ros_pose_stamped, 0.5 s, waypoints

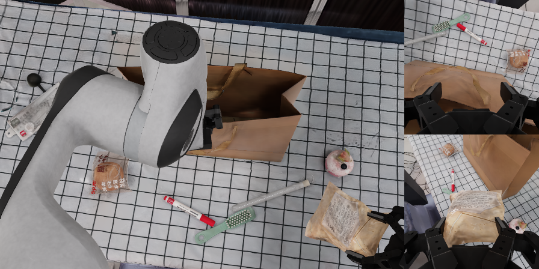R 268 -254 340, 27 53 -81, 90 -44 1, 66. L 423 84 313, -5 -1 -100, -21 98 0, 85. Camera 187 18 1095, 29 4 -96, 12 -99 0
right_pose: {position: {x: 0.2677, y: -0.2537, z: 0.3404}, orientation: {x: -0.807, y: -0.502, z: -0.266, w: 0.161}}
right_gripper: {position: 0.0656}
left_pose: {position: {x: 0.4226, y: 0.0841, z: 0.3131}, orientation: {x: 0.105, y: -0.994, z: 0.000, w: 0.023}}
left_gripper: {position: 0.0850}

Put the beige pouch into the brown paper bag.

right_pose: {position: {x: 0.3391, y: -0.1543, z: 0.3945}, orientation: {x: -0.933, y: -0.314, z: -0.169, w: 0.056}}
right_gripper: {position: 0.0255}
left_pose: {position: {x: 0.3802, y: 0.1889, z: 0.2059}, orientation: {x: 0.191, y: -0.982, z: 0.002, w: 0.003}}
